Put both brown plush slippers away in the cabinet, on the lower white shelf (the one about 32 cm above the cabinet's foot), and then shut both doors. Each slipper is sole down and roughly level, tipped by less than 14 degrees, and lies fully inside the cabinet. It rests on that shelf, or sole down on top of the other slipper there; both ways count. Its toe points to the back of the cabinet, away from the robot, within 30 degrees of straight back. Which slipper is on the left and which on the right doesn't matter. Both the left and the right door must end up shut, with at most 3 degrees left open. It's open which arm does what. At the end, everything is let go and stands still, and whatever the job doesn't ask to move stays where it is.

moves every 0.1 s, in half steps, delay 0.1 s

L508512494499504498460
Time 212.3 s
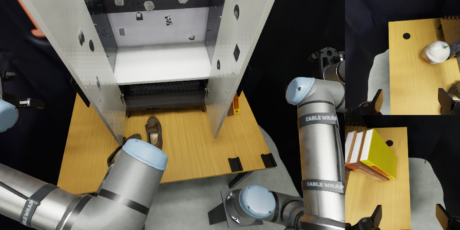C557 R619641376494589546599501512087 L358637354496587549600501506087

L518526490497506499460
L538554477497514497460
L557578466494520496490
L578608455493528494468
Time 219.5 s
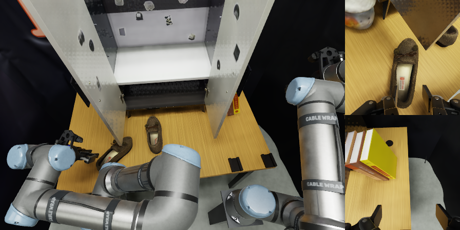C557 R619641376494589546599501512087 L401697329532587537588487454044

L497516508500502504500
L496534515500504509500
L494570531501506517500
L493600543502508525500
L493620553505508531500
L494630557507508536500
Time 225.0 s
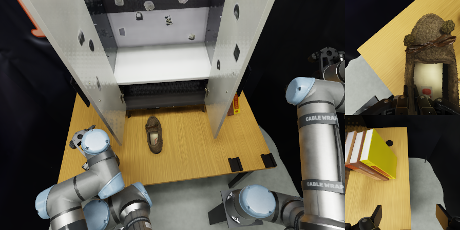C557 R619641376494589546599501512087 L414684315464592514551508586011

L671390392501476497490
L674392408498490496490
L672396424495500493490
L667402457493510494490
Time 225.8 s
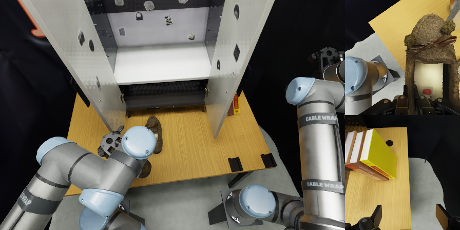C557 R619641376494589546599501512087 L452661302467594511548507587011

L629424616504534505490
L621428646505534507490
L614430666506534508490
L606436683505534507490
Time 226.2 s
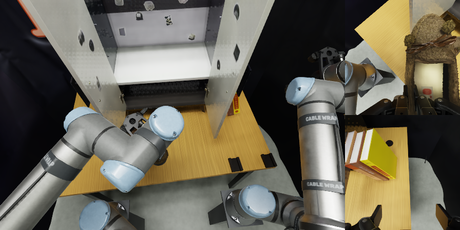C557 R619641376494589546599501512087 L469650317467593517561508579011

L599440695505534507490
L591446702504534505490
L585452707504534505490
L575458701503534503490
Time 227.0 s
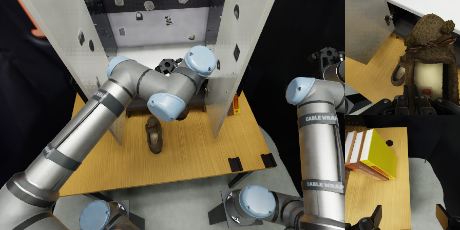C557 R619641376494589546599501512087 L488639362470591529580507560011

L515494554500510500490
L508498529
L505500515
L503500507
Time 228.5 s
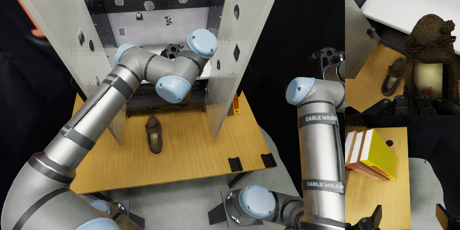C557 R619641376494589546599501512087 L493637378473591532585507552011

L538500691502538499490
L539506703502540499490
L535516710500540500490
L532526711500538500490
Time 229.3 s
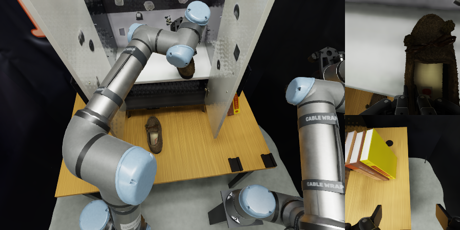C557 R619641376494589546599501512087 L500642425483591538596507525011

L499532592500506500490
L497530567
L499532546
L497534534
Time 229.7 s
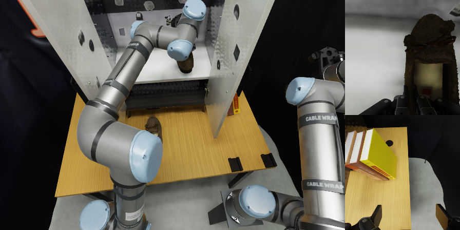C557 R619641376494589546599501512087 L500645436484591538597507523011

L499526522
L499518513
L499512507
L499508503
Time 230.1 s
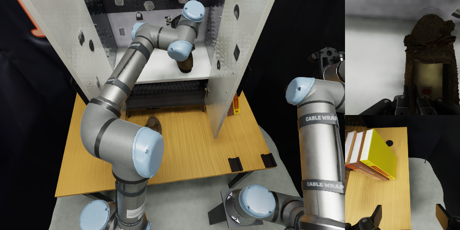C557 R619641376494589546599501512087 L500648438484591539597507523011

L500506500
hold
hold
hold
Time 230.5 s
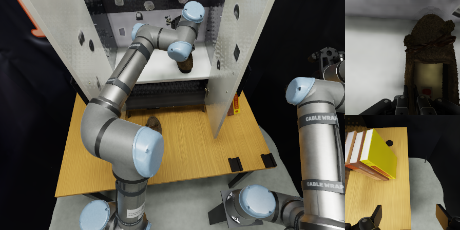C557 R619641376494589546599501512087 L500649439484591538597507523011

hold
hold
hold
R500500500500500500460 L500498500500500500533
R500500500500500500460 L500498500500500500533
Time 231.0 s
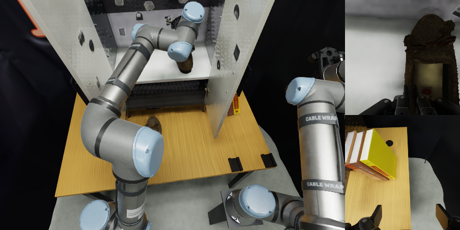C557 R619641376494589546599501512087 L500649438484591538597507523011

R500500500500500500460 L500498500500500500533
L500498500500500500533
R500500500500500500471 L500498500500500500525
R500500500500500500486 L500498500500500500511
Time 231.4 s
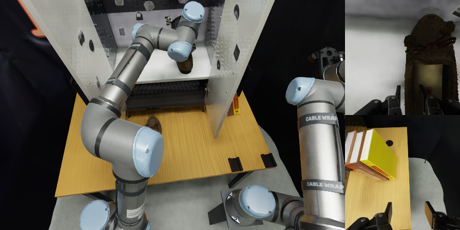C557 R619641376494589546599501512047 L500649438484591538597507523044

L501486497503500501500
L502476495504500500500
L503458492512500501500
L503440488516500502500
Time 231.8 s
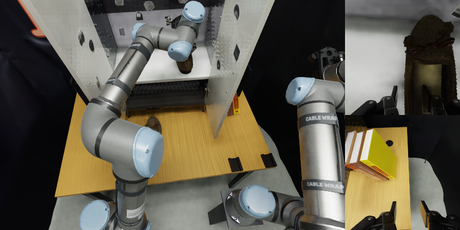C557 R619641376494589546599501512043 L500648438484591539597507523044

L495426465519498503500
L488422442519498505500
L470418402516494506500
L456418364512494508500
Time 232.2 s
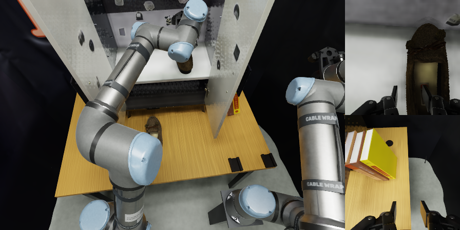C557 R619641376494589546599501512043 L499639434483587546597507524044

L442426333508492508500
L431434314505492507500
L421448301502492505500
L416456294500492504500
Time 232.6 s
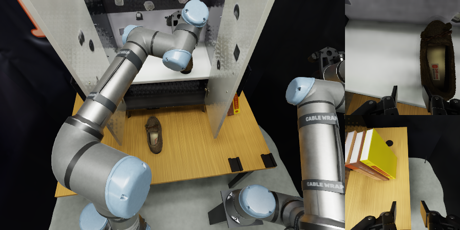C557 R619641376494589546599501512043 L492630414479585548596509527044

R486504489497494499500 L409466293498492501500
R471508480497490497500 L406474292497490499500
R439516455492478492500 L400482293496490495500
R412524434489466490500 L396488294495488493500
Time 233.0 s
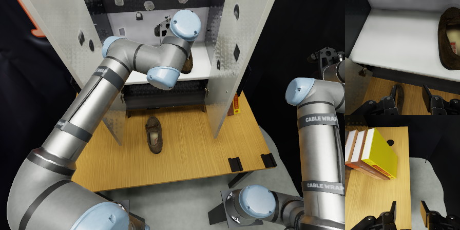C557 R617641374493589545599500515043 L482625389477585546595509531044

R383534407486452489500 L389494297495486489500
R360540389485440487500 L384500300494484485500
R347546375486430489500 L379508304493482484500
R339550368486422489500 L374514308492478482500
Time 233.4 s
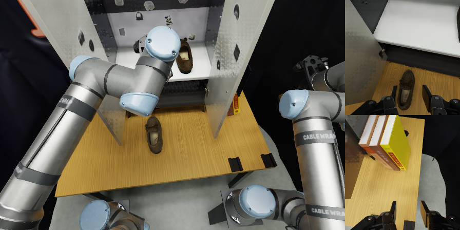C557 R605644365490591539595497531043 L470624368478587544593506535044

R335554363486416493500 L370522313492474482500
R334556361488414497500 L365528317492470482500
R334560361486412502500 L362538325490464482500
R334560361485410505500 L358546331491460484500
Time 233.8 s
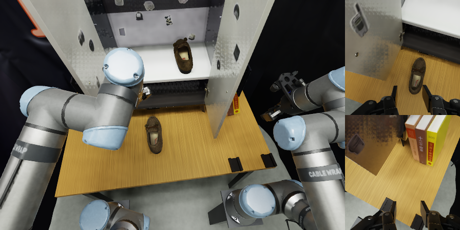C557 R582651347480594527576497565043 L452626343480591538589500546044

R331564364482412508500 L361554347486456489500
R330566367478416510500 L363562362483454490500
R325572380472430506500 L366572384474456492500
R321576391466444502500 L368580403468458492500
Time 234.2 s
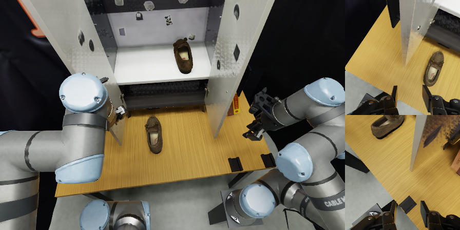C557 R561659332470595511548506587043 L434632325479594528579499561044

R318584418463474490500 L374588431463472486500
R315592442463498479500 L377594454458484479500
R314598479473528468500 L388600488462510464500
R314602510483548462500 L395602515466530452500
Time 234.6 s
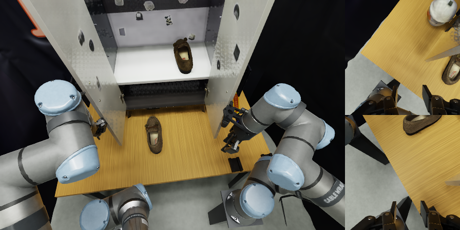C557 R539668323473596493540518590043 L419643317482598510572506569044

R319606540497568458500 L409604551482556438500
R321608561508580459500 L420602577498576426500
R326608581521590463500 L438594604521588423500
R329606593531594467500 L451584622540592421500
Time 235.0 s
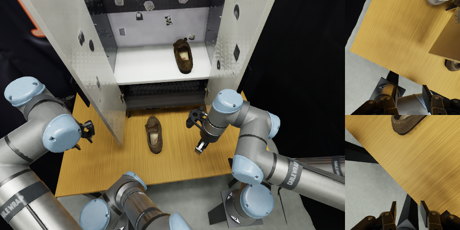C557 R518681328489599497566509574043 L409655323510599503586490550044

R331604603540598476500 L470572640561590425500
R334604610547598482500 L482562652575586428500
R346598607551594491500 L497548657583576435500
R355592603553588496500 L506536659586566442500
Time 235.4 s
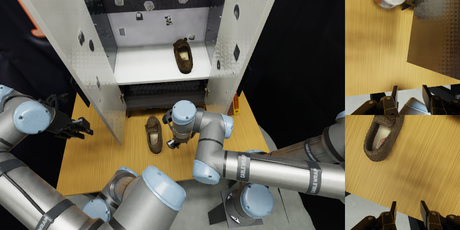C557 R498694341503599515590491542043 L406664340545588516588454508044

R380576585546572501500 L512526637577550455500
R404560570539558505500 L514518616565536465500
R435540546528538505500 L510510578545522478500
R460524528517524504500 L508506549528512485500
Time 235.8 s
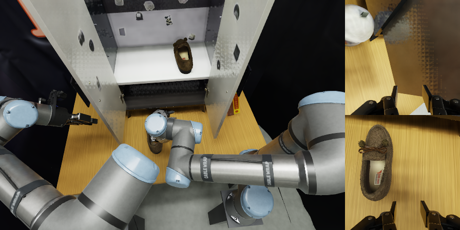C557 R484702351510594531598486512043 L407666356564571529577441474044

R479512516510512502500 L505504526516506493500
R488506507505506502500 L503504512507504497500
R493502503 L502502505
R496500502
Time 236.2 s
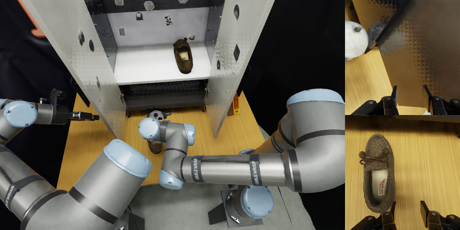C557 R482704353511593535599487506043 L407667360567567532574441468044

hold
hold
hold
hold
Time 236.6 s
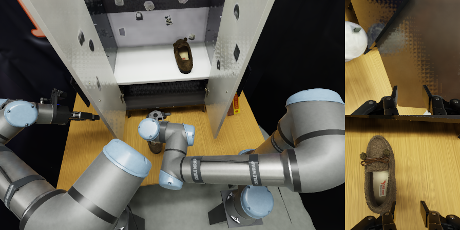C557 R481704353510593535599487505043 L408667360567567532574441468044

R492516508503500501500
R486530517507500501500
R468560536519500503500
R453586551528500503500
R451600557530500504500
R455606557528500505500
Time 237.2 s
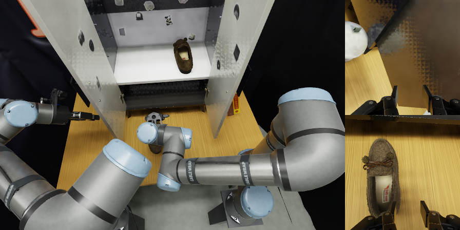C557 R478710356509591541599488505043 L408667360567567532574441468044

R469592544519500505500
R484578533512500503500
R493562523505500502500
R501552517
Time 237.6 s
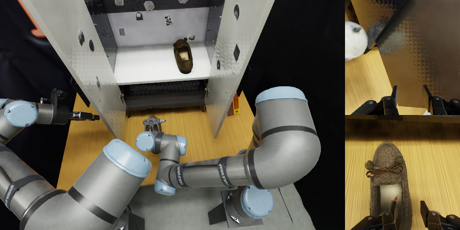C557 R473722362507586550599490504043 L408667360567567532574441468044

R502546514
R503542512
R503540512
R503538512
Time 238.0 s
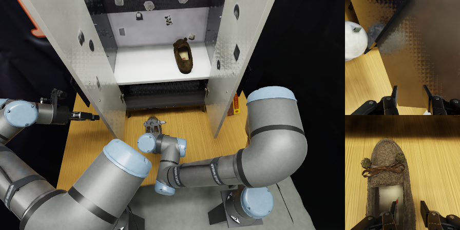C557 R473727364507586550599490504043 L408667360567567532574441468044

R503528507
R502520505
R503512503
R503508501
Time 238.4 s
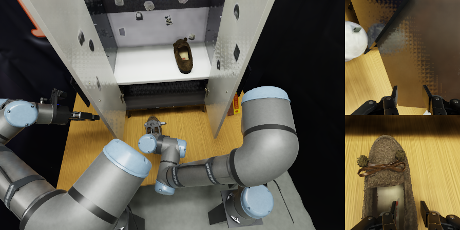C557 R473730365507586550599490504043 L408667360567567532574441468044

R503504501
R503504501
hold
hold
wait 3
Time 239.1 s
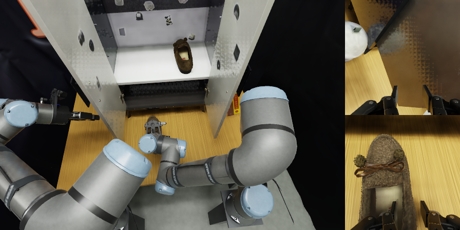C557 R474731365507586550599490504043 L408667360567567532574441468044

hold
R500498500500500500460
R500498500500500500460
R500498500500500500460
hold
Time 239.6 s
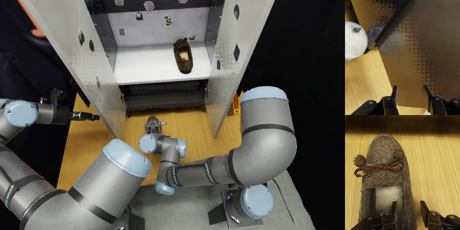C557 R474731365507586550599489504029 L408667360567567532574441468044

R500498500500500500471
R498498501500500500485
R498498501500500500487
R498498501500500500487
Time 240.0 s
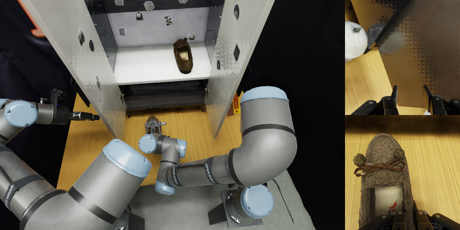C557 R474731365508586550599489504012 L408667360567567532574441468044

R498486501500500500487
R498474501
R500452496499496498490
R500436489498492496490
R499404474493474494490
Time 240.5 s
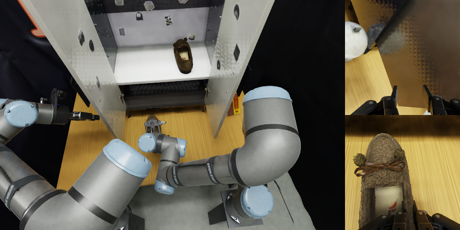C557 R474727365508587550599489504012 L408667360567567532574441468044

R497380458489458490490
R497342458488446492490
R498314461489440496490
R501292478494442501490
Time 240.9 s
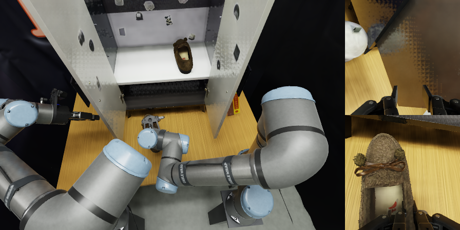C557 R473714361503588547597486519012 L408667360567567532574441468044

R505278491498446505490
R508272509502454510490
R512270523506462513490
R516270541506472515490
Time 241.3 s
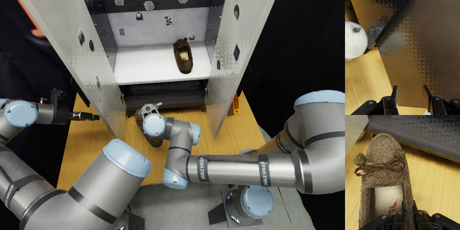C557 R473685360490589545590489542012 L408667360567567532574441468044

R517272554508480514490
R520288570507492512490
R520304581507500512490
R518344580506506508490
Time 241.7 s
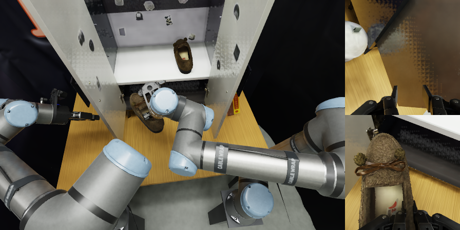C557 R475662366482587546587492548012 L408667360567567532574441468044

R513378575505510507490
R509422555503510503490
R505454535503508501490
R503478521
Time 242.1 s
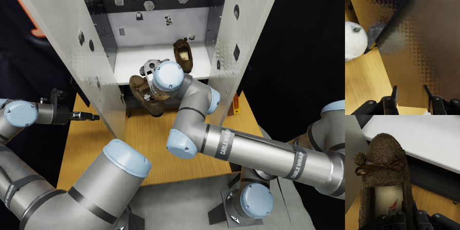C557 R477645375481585549589494545012 L408667360567567532574441468044

R500490511
R500496504
hold
hold
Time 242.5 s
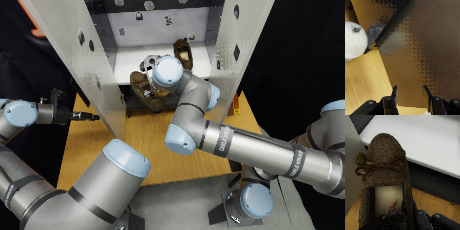C557 R477643376482585550590494544012 L408667360567567532574441468044

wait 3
R500494515498504501490
R503484531498510501490
R506472569497524499490
R508460603497538499490
R509464645498552495490
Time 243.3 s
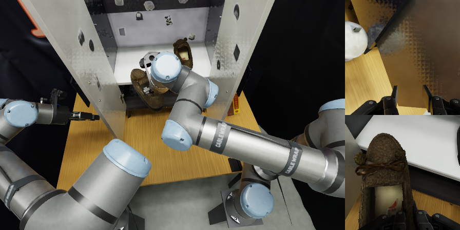C557 R477641381485585550592494538012 L408667360567567532574441468044

R508472678497564493490
R504492699497568493490
R503512711497568493490
R499530706498560495490
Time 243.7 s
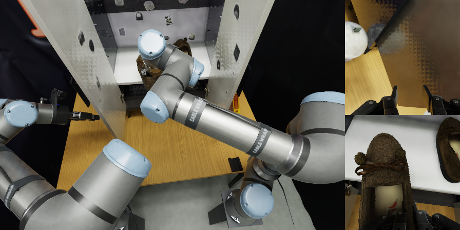C557 R477638403501586551599491513012 L408667360567567532574441468044

R496544699498550496490
R495544668498534496490
R496540639499522498490
R498536604499512498490
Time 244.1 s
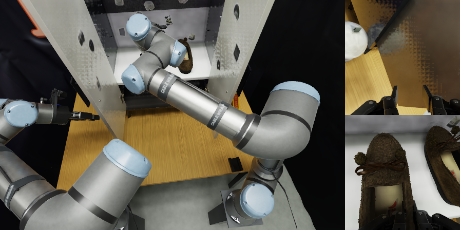C557 R477642423511586549599490495012 L408667360567567532574441468044

R498532575
R498532551
R499534538
R499526522
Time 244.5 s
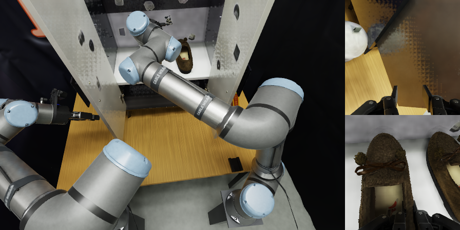C557 R476647434514586549599489491012 L408667360567567532574441468044

R499518513
R499512507
R500508504
R501506502
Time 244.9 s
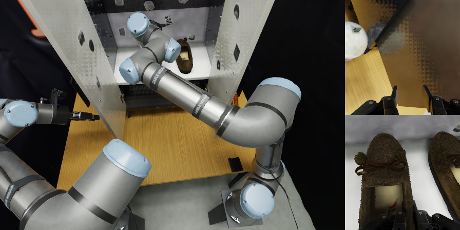C557 R476648435514586549599489491012 L408667360567567532574441468044

R501504502
hold
hold
hold
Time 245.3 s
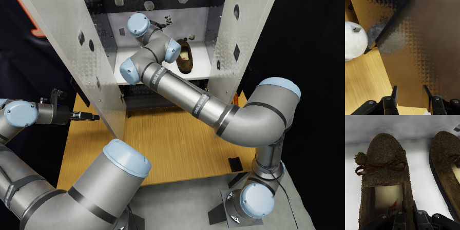C557 R476649436514586549599489491012 L408667360567567532574441468044

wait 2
R499498498500500500532
R499498498500500500532
R499498498500500500532
R499498498500500500532
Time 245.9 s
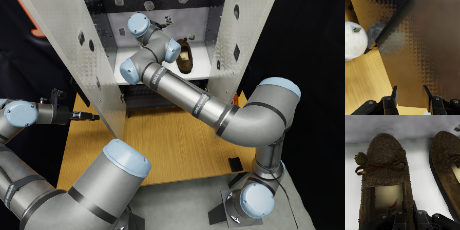C557 R476649436514586549599489491017 L408667360567567532574441468044

R500498500500500500521
R500498500501500502506
R498486496503500501500
R498474495505500502500
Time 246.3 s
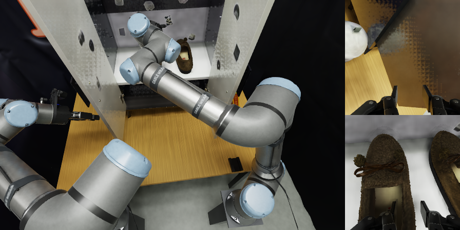C557 R476649436514586548599489491044 L408667360567567532574441468044

R497456488512500501500
R496444486516498502500
R503434462515492500500
R510428439511486500500
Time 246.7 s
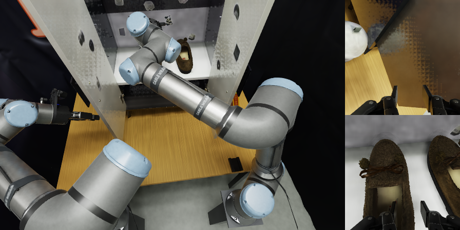C557 R476644434513584553599490491044 L408667360567567532574441468044

R524430396503470497500
R534432358495458493500
R546444327487446490500
R552454305480438489500
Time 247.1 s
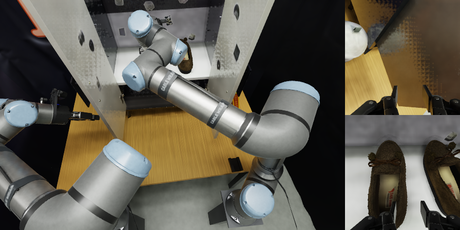C557 R478636423508583555599489501044 L408667360567567532574441468044

R560468293475430489500
R566478287474426492500
R572488285473422494500
R576494285474422496500
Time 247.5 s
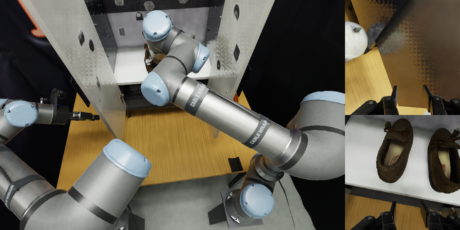C557 R485630396496589546593487533044 L408667360567567532574441468044

R580502285474420501500
R585506286475418502500
R590512288475416507500
R596514290476416510500
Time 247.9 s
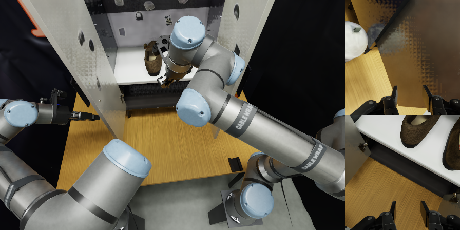C557 R495630370482593533577492563044 L408667360567567532574441468044

R599518303478420514500
R600520314479424518500
R600522336483434521500
R599524352484440522500
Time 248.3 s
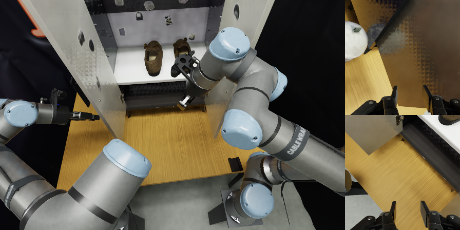C557 R507632347468594516552503585044 L408667360567567532574441468044

R601528372486450523500
R602530385489458525500
R609534406491468524500
R614536421493478525500
